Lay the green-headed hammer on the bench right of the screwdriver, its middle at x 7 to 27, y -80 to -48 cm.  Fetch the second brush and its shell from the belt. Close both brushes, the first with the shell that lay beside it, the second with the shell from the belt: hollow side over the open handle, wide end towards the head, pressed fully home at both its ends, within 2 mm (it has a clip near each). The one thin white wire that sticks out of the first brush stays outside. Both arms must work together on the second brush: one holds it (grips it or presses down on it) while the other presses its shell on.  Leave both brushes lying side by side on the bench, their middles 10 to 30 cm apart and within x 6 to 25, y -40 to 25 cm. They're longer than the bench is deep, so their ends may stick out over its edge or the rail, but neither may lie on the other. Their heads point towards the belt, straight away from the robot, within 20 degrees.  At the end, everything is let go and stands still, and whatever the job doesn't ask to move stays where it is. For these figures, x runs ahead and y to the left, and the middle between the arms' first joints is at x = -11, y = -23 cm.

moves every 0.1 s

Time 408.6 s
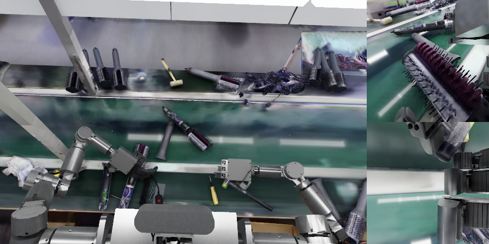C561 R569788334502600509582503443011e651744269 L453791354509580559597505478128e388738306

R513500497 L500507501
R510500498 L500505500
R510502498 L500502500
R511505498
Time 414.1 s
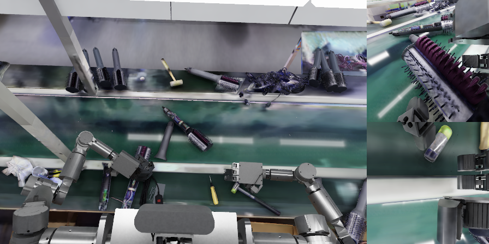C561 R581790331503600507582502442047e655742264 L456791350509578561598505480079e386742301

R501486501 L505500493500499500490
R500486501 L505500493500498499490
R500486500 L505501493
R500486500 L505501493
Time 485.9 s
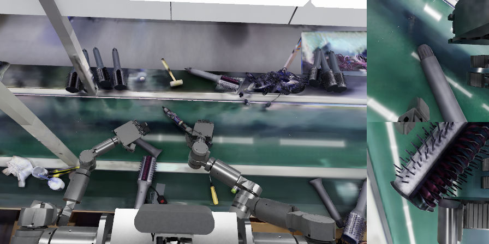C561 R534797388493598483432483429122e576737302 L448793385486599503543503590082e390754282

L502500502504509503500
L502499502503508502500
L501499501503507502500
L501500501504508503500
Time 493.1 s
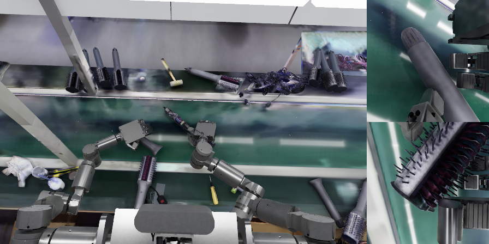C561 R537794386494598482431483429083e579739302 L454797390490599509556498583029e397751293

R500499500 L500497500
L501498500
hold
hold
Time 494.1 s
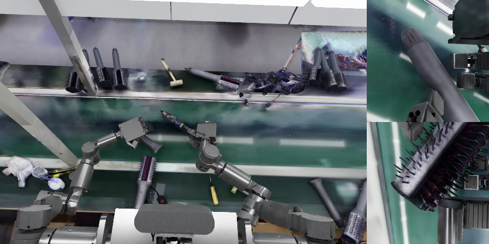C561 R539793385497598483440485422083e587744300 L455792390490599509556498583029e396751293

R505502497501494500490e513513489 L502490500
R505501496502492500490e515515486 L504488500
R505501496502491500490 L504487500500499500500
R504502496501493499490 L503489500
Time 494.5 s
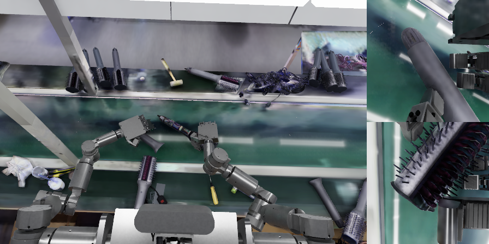C561 R540794384500599485449487415083e594748296 L456786390490599509555498583029e395751292

R505502497501494499490 L506493500500497500500
R504501497501493500490 L511494499499495500500
R504501497502492500490e514509489 L513494499499494499500
R504501496502492499490e512509488 L512494499500495499500
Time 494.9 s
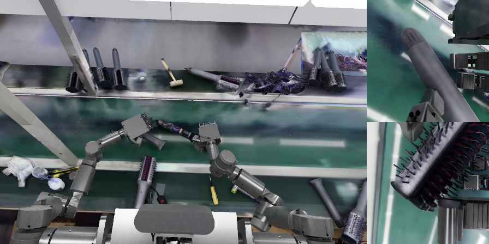C561 R542794382502599487459489409083e601751294 L460784390490599507549498587029e396752290

R502500497501495500490 L509496499500496500500
R503500498500495500490 L510499499499495500500
R503501497501494500490 L513501499499494499500
R503501497501494500490e511504494 L514501499500494499500
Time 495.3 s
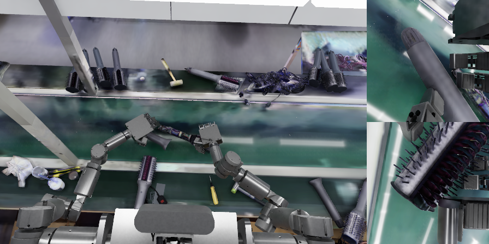C561 R543794381504599489467491406083e606752293 L465783390491599506542499591029e400754288

R504501497501494499490e511504493 L513501498499493499500
R503501497501494500490 L513501498499493499500
R502500498501496500490 L509501499500496500500
R502500498501496500490 L509501499499496500500
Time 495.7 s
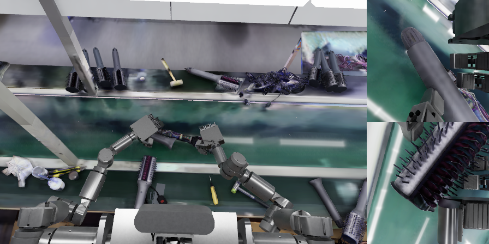C561 R544794380505599491474492404083e611752291 L470784389491600503534500594029e404755285

R503501498501494499490 L512501499499494499500
R503501497501493499490 L514501499500493499500
R504501497501494500490e512501496 L514501498499493499500
R504500497501494500490e511501495 L515501498499493499500
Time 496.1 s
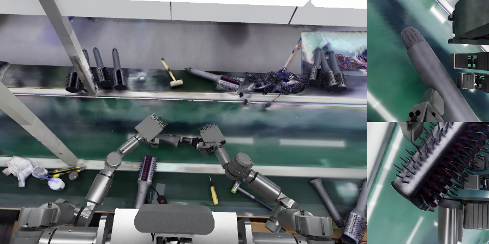C561 R546794379507600493483494402083e616752291 L476784388492600501524501597029e411756282

R502500498500496500490 L509501500500496500500
R502500498501496500490 L509501499500496499500
R503500498501494500490 L512501499499494499500
R503501497501494500490 L514501499499493499500
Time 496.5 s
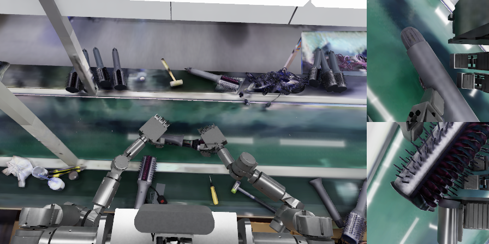C561 R547794378507600494491495401084e621751291 L481784388494600500517501599029e419756279

R504500497501494499490e512498499 L514501498499493499500
R504500497501494499490 L514502498499494499500
R501500498501496500490 L510501499499496500500
R502503499501497500490 L508501499499497500500e515497495
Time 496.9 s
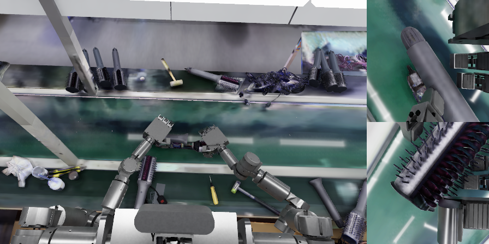C561 R548795377509600497498497400084e625750291 L486785387494600498509502600029e428755276

R502504499501497500490 L509503499500496499500
R502505498500497500490 L509503499500497499500
R502505499500497500490 L508502500499497500500
R501504499500497500490 L509502500
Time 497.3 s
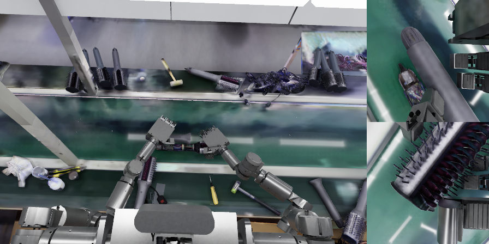C561 R549797377509600498503497400084e628749290 L490786387495600497504503600029e432753275

R501503499501497500490 L508501500500498499500
R501503499 L506502499500497499500
R500502499 L504501499
L504502500
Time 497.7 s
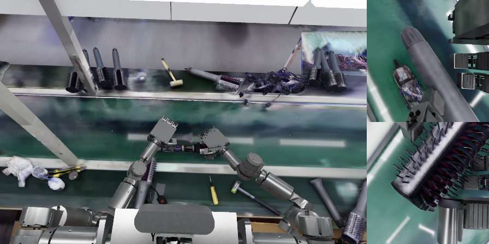C561 R549797376508600498505498400084e629749290 L492787386496600497501503600029e433753275

L504503500
L504502500
L503502500
L503502500
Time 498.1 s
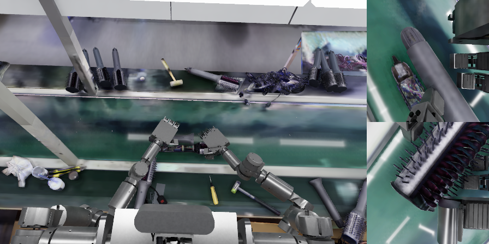C561 R549797376508600498505498400084e629749290 L493788386496600497501503600029e433753276

L503502500
L502502500
L502501500
L502501501
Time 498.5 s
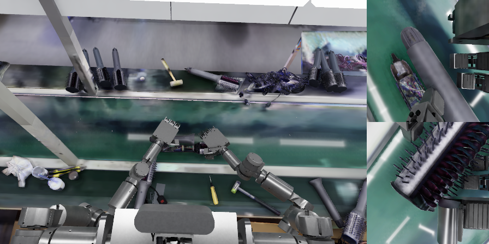C561 R549797376508600498505498400084e629749290 L494789386496600497501503600029e432752277

L502501500
L502501500
L502502500
L501502500
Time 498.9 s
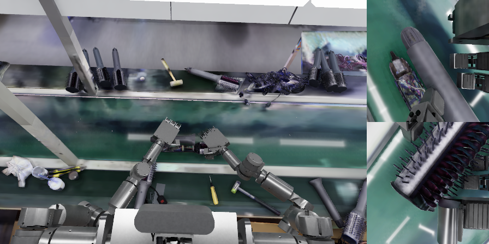C561 R549797376508600498505498400084e629749290 L495789386496600497501503600029e432752278

L502501500
L502501500
L502501500
L502502500
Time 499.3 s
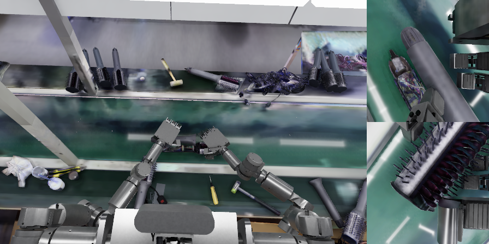C561 R549797376508600498505498400084e629749290 L496790386496600497501503600029e431752279

hold
hold
hold
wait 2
L503502496500499500500
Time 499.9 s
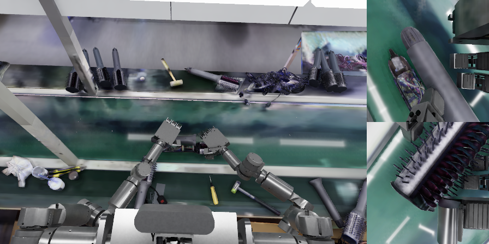C561 R549797376508600498505498400084e629749290 L496790386496600497501503600029e431752279

L505504492
L506504491
L505504492500499500500
L503502495
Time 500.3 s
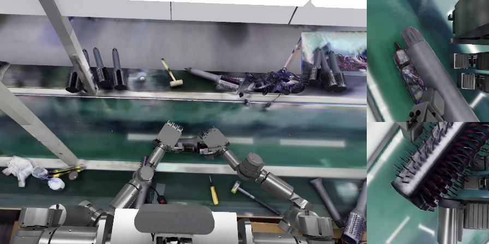C561 R549797376508600498505498400084e629749290 L498792383496600497500503600029e432752277

L503502496
L503503495
L503503495
L503503495500499500500
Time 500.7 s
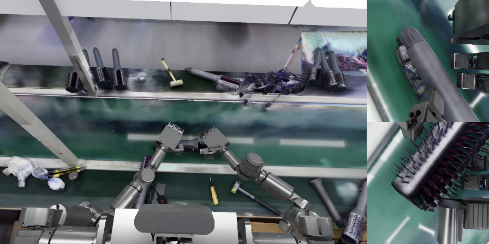C561 R549797376508600498505498400084e629749290 L499793381496600497499503600029e432753276

L503503495
L503503496
L502502497
L501502498
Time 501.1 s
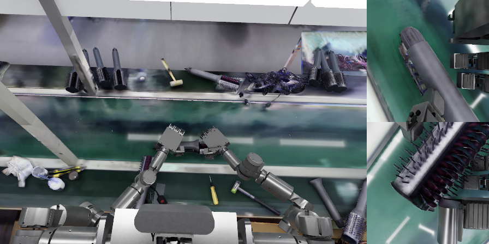C561 R549797376508600498505498400084e629749290 L500794379496600497499503600029e432753275

L501503499
L501504499
L500503499
L500502499
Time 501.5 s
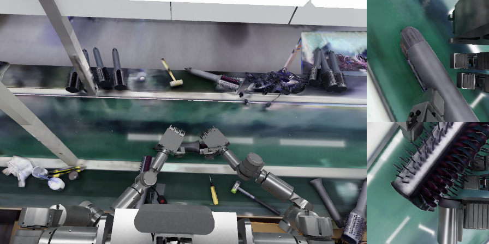C561 R549797376508600498505498400084e629749290 L501795378496600496499504600029e432753276

L500502500
L501502500
hold
L500501500
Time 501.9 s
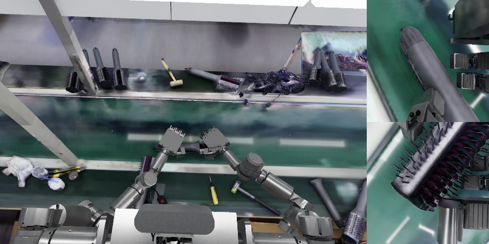C561 R549797376508600498505498400084e629749290 L501796378496600496499504600029e431753276

L500502500
L500503499
L500502500
L500502500
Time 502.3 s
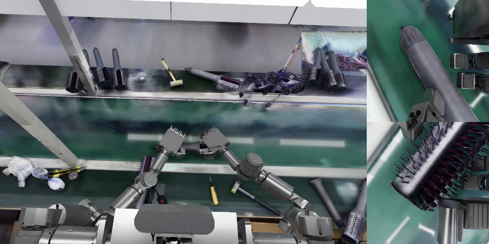C561 R549797376508600498505498400084e629749290 L502797378497600496499504600029e431753277

L500503500
L500503500
L500502500
hold
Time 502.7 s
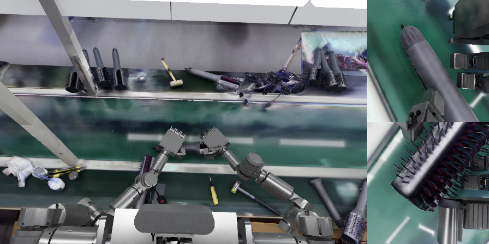C561 R549797376508600498505498400084e629749290 L502798378497600496499503600029e430753278

hold
hold
hold
L499500500500499500531
L500500500500499500531
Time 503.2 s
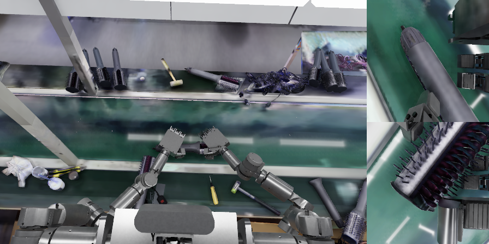C561 R549797376508600498505498400084e629749290 L501798378496600497498503600047e430753278

L500500500500500500512
hold
hold
hold
